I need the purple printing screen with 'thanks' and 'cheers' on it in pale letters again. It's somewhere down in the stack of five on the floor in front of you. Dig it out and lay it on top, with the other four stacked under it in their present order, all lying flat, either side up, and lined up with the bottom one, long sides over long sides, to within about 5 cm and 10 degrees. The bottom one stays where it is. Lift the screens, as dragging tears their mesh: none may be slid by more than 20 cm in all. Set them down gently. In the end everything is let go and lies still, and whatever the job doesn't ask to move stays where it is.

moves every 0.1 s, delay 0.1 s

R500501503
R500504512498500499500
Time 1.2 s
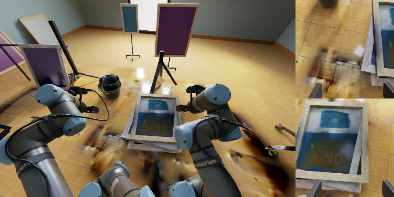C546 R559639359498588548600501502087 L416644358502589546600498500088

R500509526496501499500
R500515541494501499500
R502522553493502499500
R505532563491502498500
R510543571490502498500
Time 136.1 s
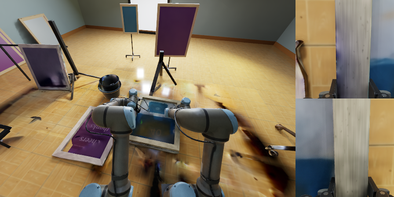C546 R582759417500600500597500477046 L469759442500600499598500479046

R500500499500500500540 L499500501500501500540
R500500500500500500540 L499500501500501500540
R500500500500500500534 L500500500500500500534
R500500500500500500521 L501500500500500500521
R500499500500500500509 L501500500500500500508
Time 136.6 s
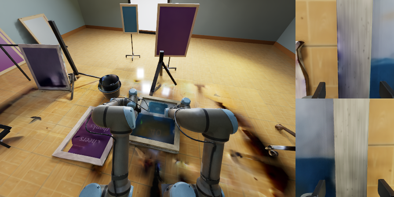C546 R582759417500600500597500477083 L469759442500600500598500478084

R500493500 L501494500
R500488500 L500488499
R500483500 L500483499
R500482501 L500480501
R500482501 L501481501
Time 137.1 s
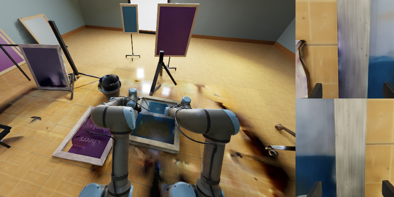C546 R582755416500600500597500477087 L469755442500600499598500478088

R500482501 L501480501
R500483501 L500481500
R500483501 L500481500
R500489501 L500487500
R500494500 L501493501
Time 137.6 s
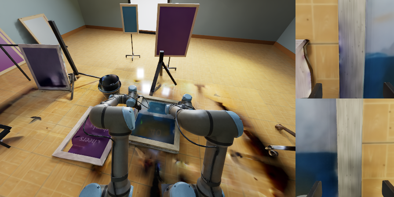C546 R582748416500600500597500477087 L469748442500600499598500478088

L501497501
L501498501
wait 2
L490499503
L461499512
L418499523
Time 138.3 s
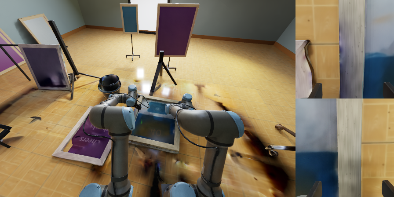C546 R582747416500600500597500477087 L467747443500600500598500478088

L374500528
L340502523
L387502512
L373502503
L351503491500501500500
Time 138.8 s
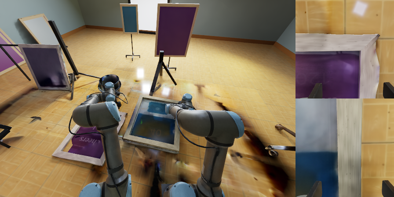C546 R582747416500600500597500477087 L415746450500600500598500478088

L364502490
L367503477
L362502463
L375502466
L393502459499501500500
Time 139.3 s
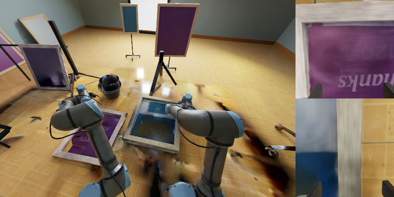C546 R582747416500600500597500477087 L352747438500600500597500477088

L401503455
L383503443
L428503460
L469502481
L492502495
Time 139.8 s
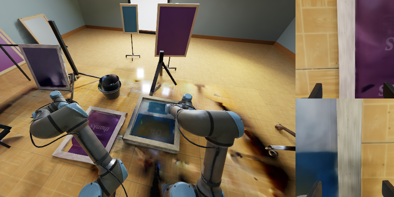C546 R582747416500600500597500477087 L313747419500600500597500476088

hold
hold
hold
hold
hold
R493500503
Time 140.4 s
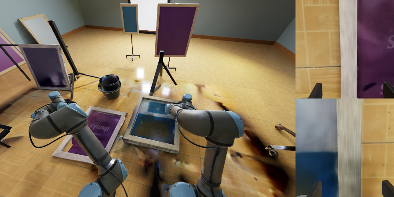C546 R582747417500600500597500477087 L312747418500600500597500476088

R474500511
R444500522
R413502530
R385503532499501500500
R362503527
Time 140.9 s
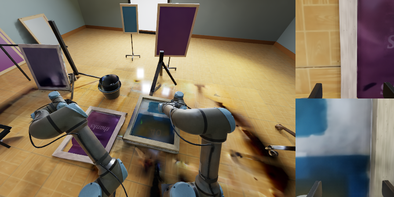C546 R561746424500600501597500477087 L312747418500600500597500476088

R342502517
R393502507
R387502497
R372503485500501500500
R384503485
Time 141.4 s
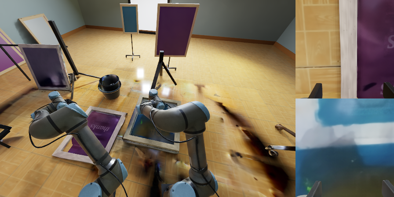C546 R505746427500600500597500476087 L312747418500600500597500476088

R388503475
R382503463
R393503466
R406504460499501500500
R411503455
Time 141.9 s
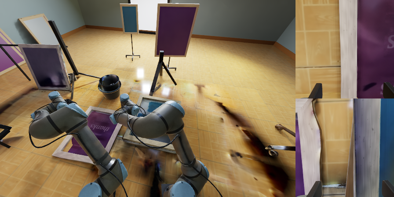C546 R453746413500600501597500476087 L312747418500600500597500476088

R388503439
R418503448
R450503466
R479503484
R495503495
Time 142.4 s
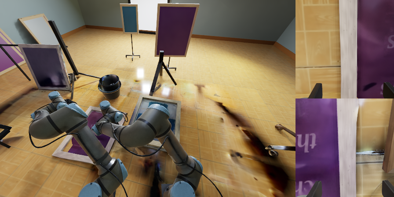C546 R419746392500600500597501475087 L312747418500600500597500476088

R500503499
R500503499
R500503499
R500503499
R500502499
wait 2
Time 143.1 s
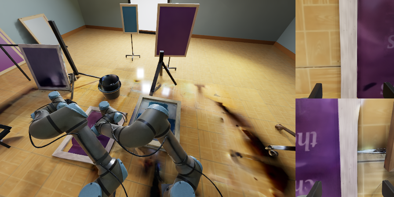C546 R419747391500600500597500475087 L312747418500600499597500476088

hold
R499529501
R499582501
R501605499
R503571498
R501521499
hold
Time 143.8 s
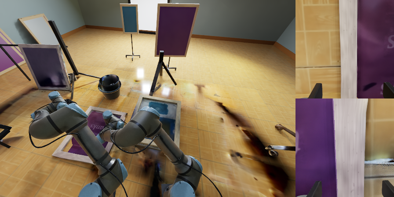C546 R419775391500600500597500475087 L312747418500600499597500476088

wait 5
L499528501
L499581501
L501604499
L503571498
L502523498
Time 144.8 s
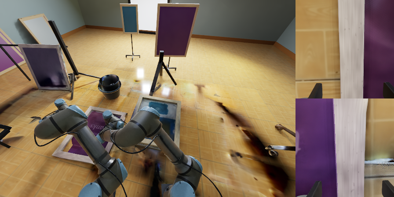C546 R419775391500600500597500475087 L312772418500600500597500476088

hold
hold
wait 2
R500506500500500500484 L500505500500500500485
R500512500500500499484 L500511500500500500485
R500518500500500499485 L500516500500500500485
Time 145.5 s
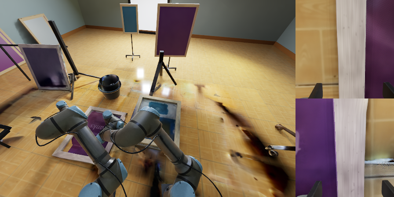C546 R419775391500600500597500475079 L312776418500600499597500476080

R501520500 L500517500
R501519500 L500516500
R501517500 L500515500
R501515500 L500513501
R501514500 L500511501
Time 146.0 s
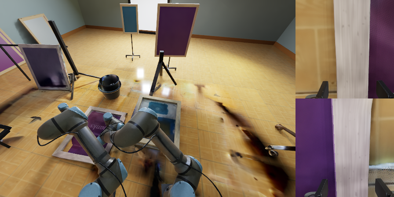C546 R418782391501600500597499475071 L312783418500600499597500476072

R501511500 L500508501
R501508500 L500505500
R501506500 L500504500
R501505500500501500490 L500503501501500500487
R501504500500501500490 L500502500501500500487
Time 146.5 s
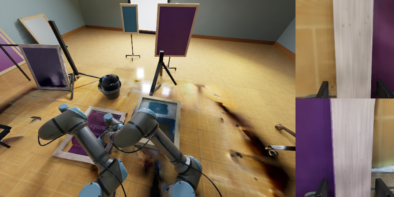C546 R418785391501600500597499475071 L312785418500600500597500476072

R501503500500500500480 L501501500500500500477
R502502499500500500489 L501499500500500500489
R502501499500500500477 L500497501500500500477
R501500499500500500487 L500497501500500500485
R501498499499500499460 L500495501500500500460
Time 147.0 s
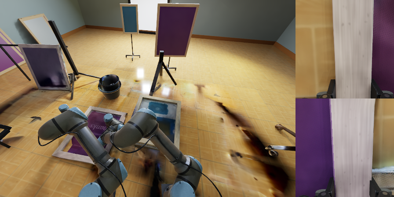C546 R418786391500600500597500474051 L312786417500600500597500476051

R501496500499500499460 L500494501500500500460
R501490500500500500460 L500488502501500501460
R500485500 L499483502
R500481501 L499479503
R499481501 L498480502
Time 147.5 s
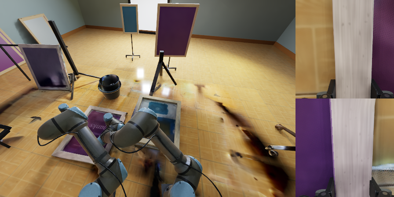C546 R419783391500600500597500474051 L313783417500600500597500476051

R500487500 L499486502
R500493500 L499491502
L499497502
L499497501
L499497501
L499497501
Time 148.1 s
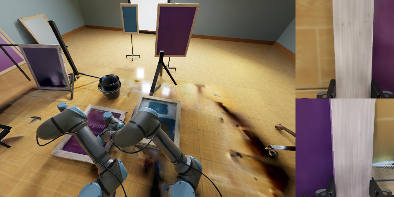C546 R419779391500600500597500474051 L313779417500600500597500476051

L499498501
L499499501
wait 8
R500494500 L499493501
R500488500 L499487501
R501483500 L499482501
R501483500 L499482501
R501483500 L500482500
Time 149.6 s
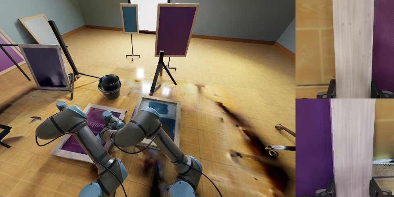C546 R418774391500600500597500474051 L313775418500600500597500476051

R501483500 L499482500
R501483500 L499482500
R501487500 L499485500
R501486500 L500484501
R502486500 L501484501
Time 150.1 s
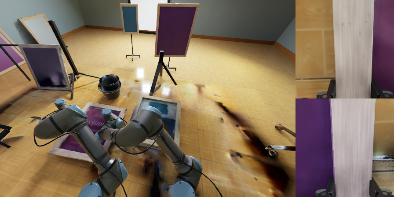C546 R418767391500600500597500474051 L313768418500600500597500477051

R503483501 L501482501
R503484501 L502482501
R504484501 L502482501
R503484501 L502482501
R503488500 L502487500
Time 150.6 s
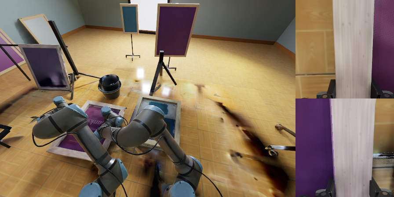C546 R419760391500600500597500475051 L313760418500600500597500477051

R505488501 L503487501
R507488501 L506487501
R510486501 L508484501
R510486501 L508484501
R510486501 L508484501
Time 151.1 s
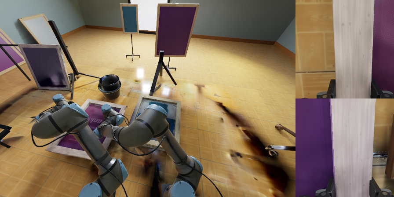C546 R421754392500600500597500475051 L316754418500600500597500477051

R508489501 L506488501
R510491501 L508490501
R513493502 L511492501
R516492502 L514491501
R516492502 L514491502
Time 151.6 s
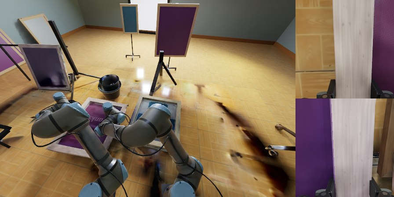C546 R425749392500600500597500475051 L320749419500600500597500477051

R515492502 L513491502
R516494503 L514493502
R517497503 L515496501
R518499503 L516498502
R518499503 L516498502
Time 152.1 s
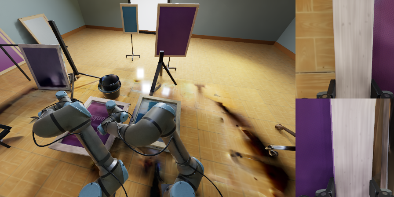C546 R432747393500600500597500475051 L326747420500600500597500477051

R518499503 L516497502
R518499503 L516497502
R518500503 L516498502
R518500503 L516499502
R518501503 L516500502
